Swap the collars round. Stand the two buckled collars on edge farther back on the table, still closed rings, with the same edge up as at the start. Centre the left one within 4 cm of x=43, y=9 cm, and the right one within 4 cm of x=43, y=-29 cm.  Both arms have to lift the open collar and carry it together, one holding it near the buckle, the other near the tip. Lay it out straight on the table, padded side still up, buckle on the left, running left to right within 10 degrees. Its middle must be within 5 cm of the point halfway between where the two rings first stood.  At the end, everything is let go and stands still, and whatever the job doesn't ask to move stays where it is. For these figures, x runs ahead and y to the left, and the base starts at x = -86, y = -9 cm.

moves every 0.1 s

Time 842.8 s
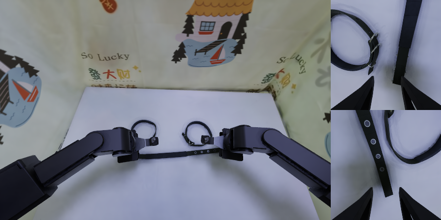C560 R555646290500599514521486597041e616584239 L467645289502599515519514403042e398586245

R477489511506530509500 L500493513502477491500e499503486
R467494516506530510500 L499498516502476491500e502505488
R470494518507530510500e466527488 L498500518503476491500
R474495518507530509500e465525489 L498502515503476491500
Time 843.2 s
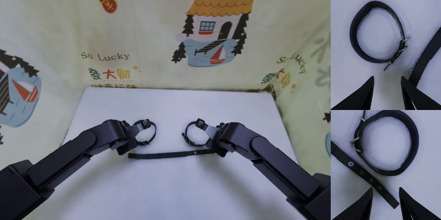C560 R546644297497597524563483576041e605594232 L464642298506597522552516416042e398587240

R476497517506530508500 L501505512502476491500
R472498516505531509500 L504505514502476491500
R473499516504531509500 L502505516502475491500
R476501516504531509500 L500505516502475491500
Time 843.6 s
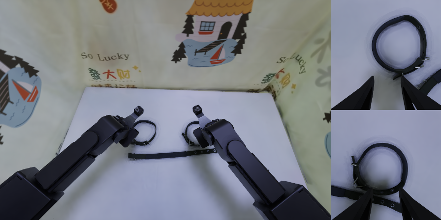C560 R537643304499595533589486544041e589603228 L463642305508595529576513436042e402591236

R477501516504532508500 L500506514502475491500
R476502515504532508500 L500506514502475491500
R474502516504531509500 L501506514502475491500e526516492
R476503515503529508500 L501506514501476491500e526515494
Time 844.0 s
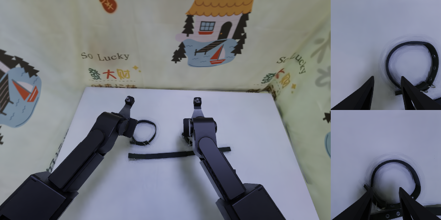C560 R529642311506592539600494498041e565609226 L461642313507593537594507467042e411597233

R478503516503528507500 L501506513501478492500
R486501512502516504500 L502505507501487494500
R493498509501504502500e496499512 L504506499499496497500
R504496509e511500511 L501506496
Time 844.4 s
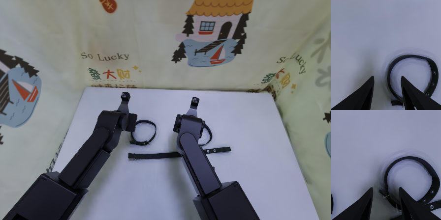C560 R522644312510592538596501472041e549609226 L461642317505591541599501485042e417600232

R506496509 L501506496
R504497507 L502505496
R503496507 L502505496
R503497506 L503504496
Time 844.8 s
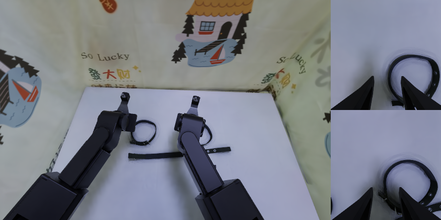C560 R524643314511591539596501473041e551609228 L461643317505591541599501486042e417600232

R502498503 L503504496
L502502498
hold
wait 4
R499510501500505500500 L501510499500507500500
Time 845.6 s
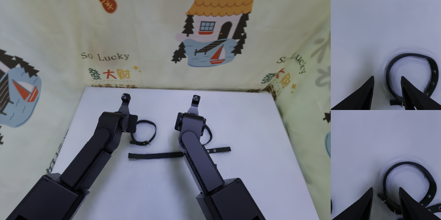C560 R524643314511591539596500473041e552609228 L461643316506591540599500486042e417601231

R499519502500510500500 L502519499500514500500
R496519499497507501500e496499510 L495518497499510502500
R491516498497504502500e501499512 L489516498499506503500
R495512504501502499500 L493512502500505502500
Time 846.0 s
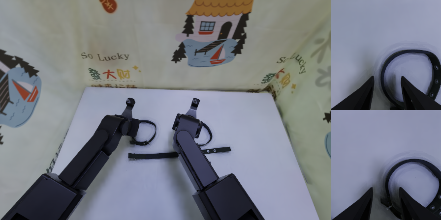C560 R523649315514591539593502463041e551609231 L464650315513591539596498472042e415600231

R502515501499503499500 L495513501500505502500
R500516496498503500500e504499507 L495511501500505502500
R499511499499503500500e506499510 L494508502500504502500
R499508502 L493506504
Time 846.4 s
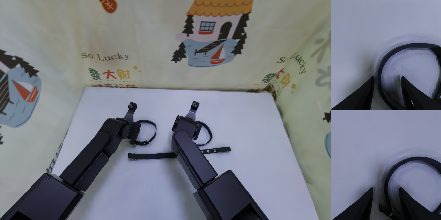C560 R523653315515591538592502460041e552609234 L464655314515592537594498467042e415599232

R501508501 L494505505
R500510498 L494505505
R500509498e507499507 L495504505
R500507497499501500494e507499507 L496500506501501501494
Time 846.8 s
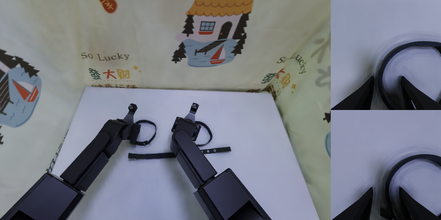C560 R523656315515592537591502459041e553609235 L464657314515592537594498467041e415599232

R503502502501499498494 L496501505500501501494
R501500501500500499488 L496501504500501501488
R500501500499500500488 L497500503500501501488
R500500500500500499488 L498500503500501501488
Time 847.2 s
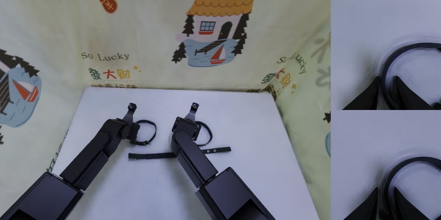C560 R523656315515591538591501460025e554608236 L463657315514591538594499467026e414599232

R501501500500500499488 L499500502500501501488
R500501500500500500488 L499500502500501501488
R500500500500500500491 L500500501500501501490
R500500500500500500493 L500500501500501501493
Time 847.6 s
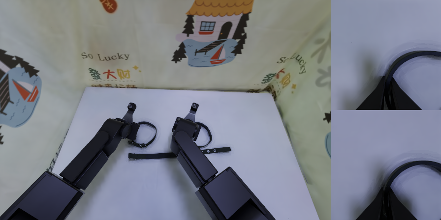C560 R523656315516591537591501460007e554608236 L463657315514592538595499468008e414599232

R500500500500500500495 L500500500500501501495
R500500500500500500495 L500500500500501501495
R500500500500500500495 L501500501500501500495
R500500500500500500495 L501500501501501500504
R500500500500500500504
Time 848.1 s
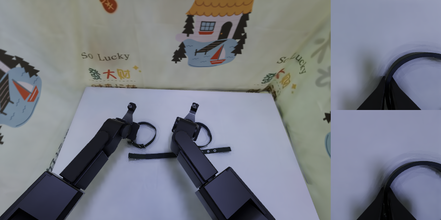C560 R523656315516591537591501460007e554608236 L463657315514591538595499467007e414599233

hold
hold
hold
R500489500 L499490500
R500479501 L499479501
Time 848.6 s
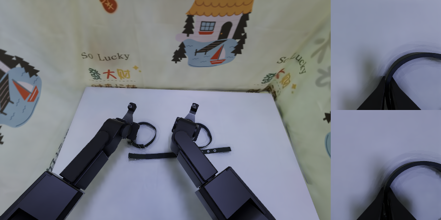C560 R523656314516592535591500459007e555608238 L463656315514592537594499467007e414599233

R506472517 L492471515
R511468533503500500500e517493533 L484465531503501500500
R517475544504500499500e518491540 L476472542504500501500
R517486545504499499500 L474481544505498501500
